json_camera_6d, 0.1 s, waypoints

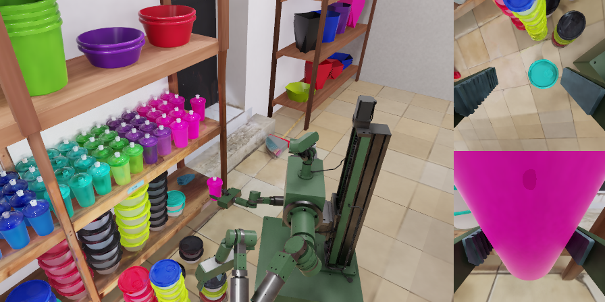R -74 269 2185, -80 -20 56, 59 -46 67, 73. L -66 501 1305, -27 76 60, 78 -19 60, 86. Base. Head -33 28. Camera 1535, 0 -83 -56
{"right": {"position": [-0.074, 0.269, 2.185], "rotation": [-0.125, -0.868, -0.480, 0.585, -0.455, 0.671], "gripper": 0.073}, "left": {"position": [-0.066, 0.501, 1.305], "rotation": [-0.567, -0.626, 0.536, 0.778, -0.192, 0.598], "gripper": 0.086}, "base": [0.000, 0.000, 0.000], "head": [-0.575, 0.488]}

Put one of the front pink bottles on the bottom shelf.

{"right": {"position": [-0.104, 0.274, 2.213], "rotation": [-0.096, -0.866, -0.491, 0.611, -0.441, 0.657], "gripper": 0.032}, "left": {"position": [-0.066, 0.501, 1.305], "rotation": [-0.565, -0.626, 0.538, 0.779, -0.191, 0.597], "gripper": 0.086}, "base": [0.000, 0.000, -0.001], "head": [-0.572, 0.486]}
